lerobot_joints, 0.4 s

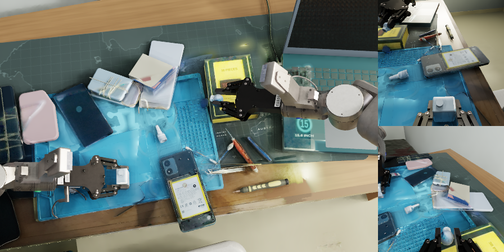R joints 83 66 -122 -87 71 -25 31, 475 -190 82, 43 83 -36, 89 -45 3, 21. L joints -51 48 83 -78 -47 -18 -59, 368 53 29, -17 -92 -36, -98 18 0, 33. Camera 136 -36 969, 31 -8 -95, -25 -97 0
{"right_j1.pos": 83.3, "right_j2.pos": 66.3, "right_j3.pos": -122.4, "right_j4.pos": -86.5, "right_j5.pos": 70.7, "right_j6.pos": -24.6, "right_j7.pos": 30.7, "right_grip.pos": 30, "left_j1.pos": -51.3, "left_j2.pos": 48.1, "left_j3.pos": 82.7, "left_j4.pos": -77.7, "left_j5.pos": -46.9, "left_j6.pos": -17.6, "left_j7.pos": -59.1, "left_grip.pos": 47}

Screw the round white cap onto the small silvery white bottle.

{"right_j1.pos": 87.0, "right_j2.pos": 66.5, "right_j3.pos": -123.5, "right_j4.pos": -90.8, "right_j5.pos": 54.0, "right_j6.pos": -24.7, "right_j7.pos": 23.3, "right_grip.pos": 13, "left_j1.pos": -51.3, "left_j2.pos": 48.1, "left_j3.pos": 82.7, "left_j4.pos": -77.7, "left_j5.pos": -46.9, "left_j6.pos": -17.6, "left_j7.pos": -59.1, "left_grip.pos": 34}
